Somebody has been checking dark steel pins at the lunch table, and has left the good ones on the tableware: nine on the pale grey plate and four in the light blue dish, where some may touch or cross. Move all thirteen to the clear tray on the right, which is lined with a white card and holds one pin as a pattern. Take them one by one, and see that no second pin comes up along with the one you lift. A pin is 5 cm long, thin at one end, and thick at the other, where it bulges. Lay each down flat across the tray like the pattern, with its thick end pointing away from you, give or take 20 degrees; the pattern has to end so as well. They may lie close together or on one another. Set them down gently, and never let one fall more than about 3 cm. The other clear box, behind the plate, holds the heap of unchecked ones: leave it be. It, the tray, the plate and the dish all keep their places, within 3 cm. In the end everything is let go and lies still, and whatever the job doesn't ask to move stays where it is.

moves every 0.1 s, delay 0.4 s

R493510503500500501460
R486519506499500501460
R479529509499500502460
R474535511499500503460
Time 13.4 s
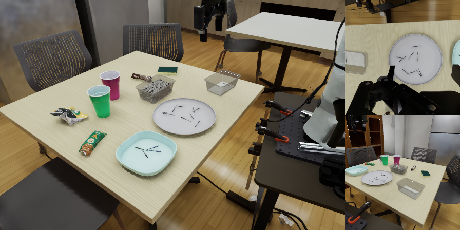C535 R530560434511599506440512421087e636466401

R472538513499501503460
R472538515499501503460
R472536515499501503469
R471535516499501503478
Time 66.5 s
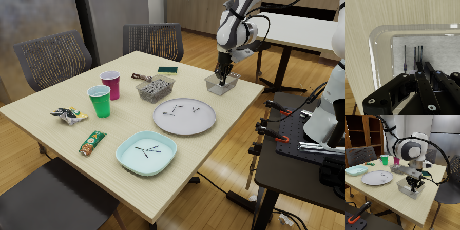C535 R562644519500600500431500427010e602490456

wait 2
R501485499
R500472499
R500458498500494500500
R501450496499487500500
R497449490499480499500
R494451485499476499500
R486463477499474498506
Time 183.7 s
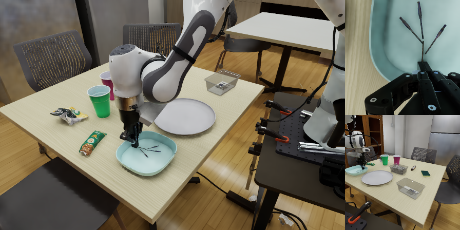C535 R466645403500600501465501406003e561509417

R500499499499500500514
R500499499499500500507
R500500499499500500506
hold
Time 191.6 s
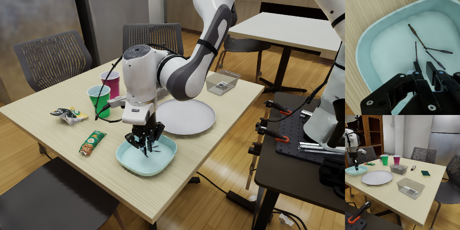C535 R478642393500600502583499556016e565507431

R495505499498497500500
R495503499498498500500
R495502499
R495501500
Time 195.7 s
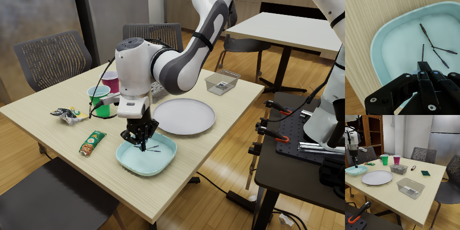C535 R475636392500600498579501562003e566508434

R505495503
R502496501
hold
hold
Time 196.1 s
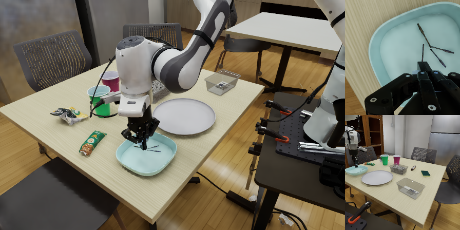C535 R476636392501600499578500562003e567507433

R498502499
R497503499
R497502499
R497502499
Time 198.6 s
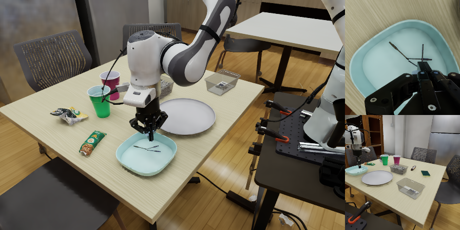C535 R483635406500600498594500535003e573501437

R539488541502527500497
R539488541502527499497
R539488540502527499497
R539488539502527499497
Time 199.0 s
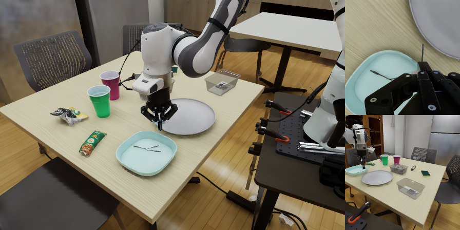C535 R490634418500600498600500508003e579495439

R538488539502527500497
R538489538502527500497
R538489538502527500497
R538489538501527499497
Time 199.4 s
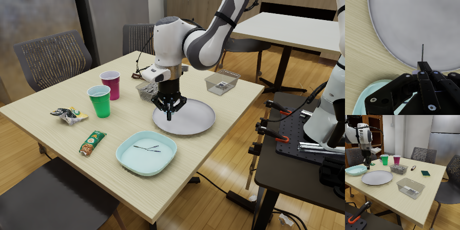C535 R498632429500600498599500483003e585490440

R538489538501527499497
R537489537501527499497
R537489537502527499497
R536490536502527500497
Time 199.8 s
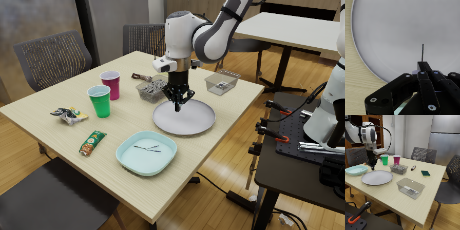C535 R507630442500600499588500453003e591485440

R536490535502527500497
R536490535501527499497
R536490535501527499497
R536490535501527499497
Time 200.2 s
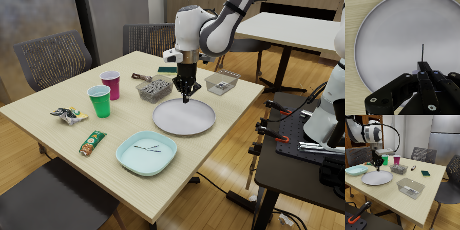C535 R515629455500600499571499430003e597482440

R536490535501527499497
R535491534501527499497
R535491534501527500497
R534491533500527500497
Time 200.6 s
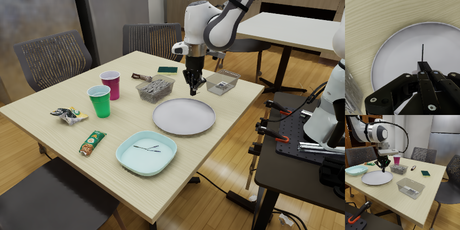C535 R523627467500600499549500413003e601480439

R534491533500527499497
R534492533500527499497
R533492532500527499497
R533492532500527499497
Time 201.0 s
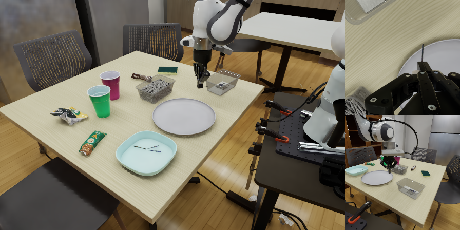C535 R531625479499600500522500402003e604478440

R532491533500527499497
R531491534500527499497
R529492534499527499497
R529494534499527499497
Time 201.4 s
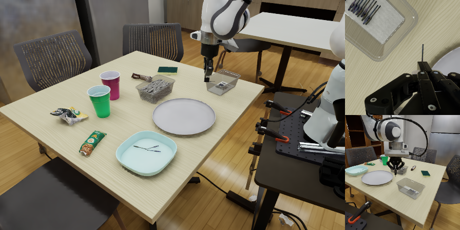C535 R539624490499600500497500400003e607478440

R528503532498527498497
R526512529498527498497
R519526521497526498497
R513536513497525498497
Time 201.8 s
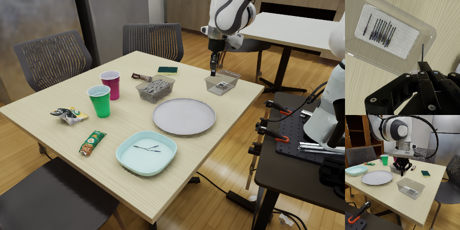C535 R547622502498600502469501405003e609478442

R505531507497517499497
R500532502498512499497
R497530500499508500497
R497524500499506499497
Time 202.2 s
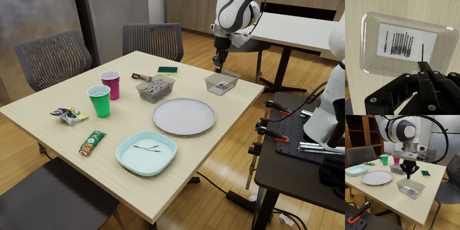C535 R556626511500600502441501419003e610480445

R498522499499503499497
R498520500
R499518500
R499514500
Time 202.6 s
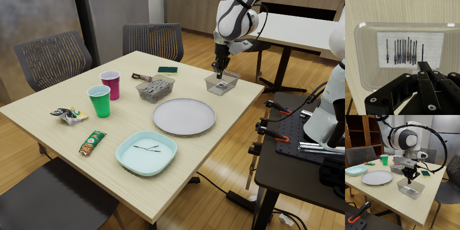C535 R556633512499600501433500426003e607483450

R500513500
R500512500
R500513500
R500511499
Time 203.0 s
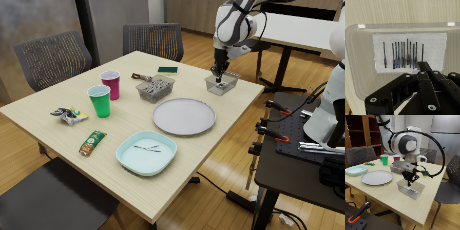C535 R556638512499600500431500428003e605486453

R500511499
R500511499
R500509499
R500507499
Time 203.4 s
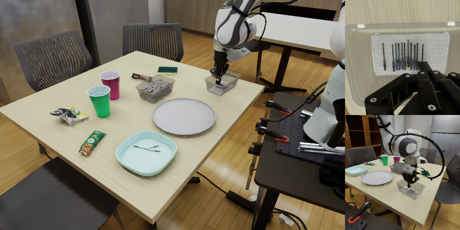C535 R556640512499600500431500428003e604488454

R500505500
R501504500
R501503500
R501502499
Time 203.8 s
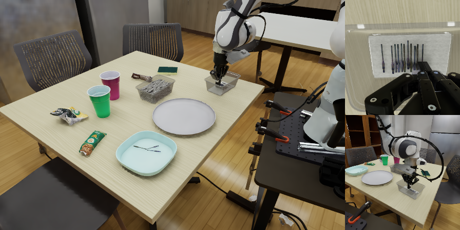C535 R555643512499600500431499428003e603489455

R501501499
hold
hold
hold
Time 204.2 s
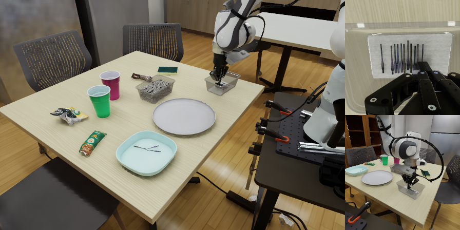C535 R555643512500600500431500427003e603490456

R501499500500500500514
R501499500500500500507
R501499500500500500506
R501499499
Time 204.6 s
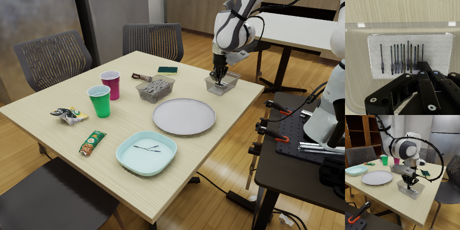C535 R555644512500600500432500427003e603490456

hold
hold
hold
hold
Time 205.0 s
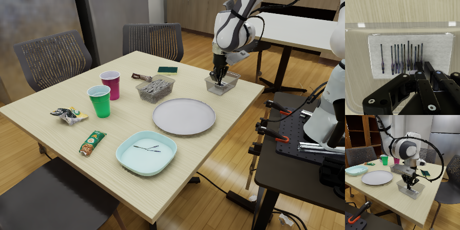C535 R555644512500600500432500427010e603490456

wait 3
R501486499
R501473499
R501460499499494500500
R501451497499487500500
R499451491499480500500
R499454487499475501500
R495462478499473501506
R492469472498471500506
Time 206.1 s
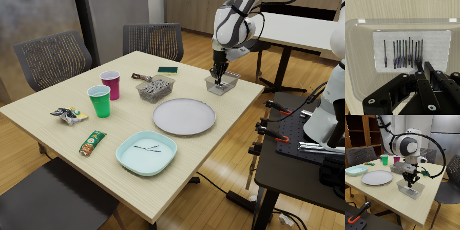C535 R555638513501600501433501426010e604487453

R489479466498471500500
R486486463499471500500
R485493462499471501500
R485497463499470500500
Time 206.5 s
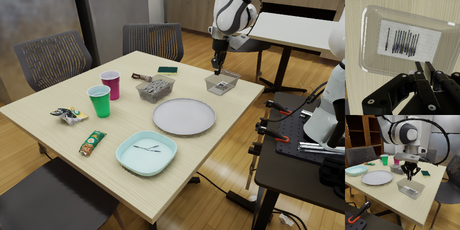C535 R553624510501600501455501411016e609480446

R485499464499470501500
R484499465500470501500
R483499465500470501500
R481499466501470501500
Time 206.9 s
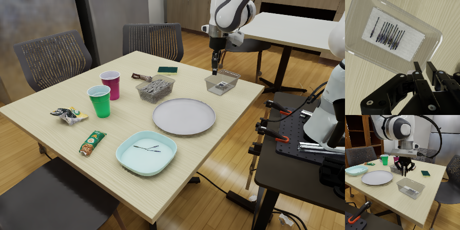C535 R548622502501600500478500403016e610478442

R480499466501470502500
R479499466501470502500
R480500466501470502500
R480500467501471502500
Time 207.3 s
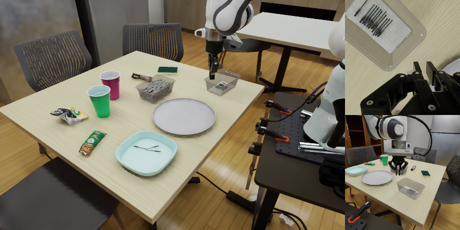C535 R542622490502600499510499400016e609477439

R479500467500471503500
R479500467500471503500
R479500467500470503500
R478501467500470503500
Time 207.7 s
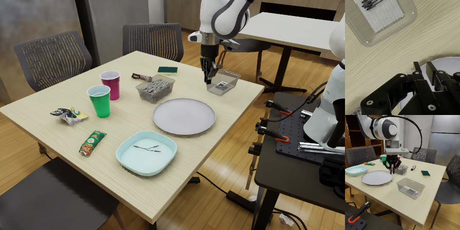C535 R537623480503600500537499407016e607476437

R477501467500470503500
R477502467500470503500
R476503466499470503500
R476504466499470502500
